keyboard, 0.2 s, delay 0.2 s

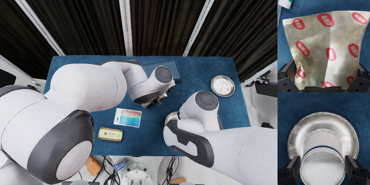R 208 781 154, 0 100 0, 0 0 -100, 63. L 70 828 306, -7 99 11, 48 13 -87, 77. Camera 861, 0 93 37, 100 0 0

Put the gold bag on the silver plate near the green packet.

R> a1 f2 z22 L> d2 r21 s4 z8
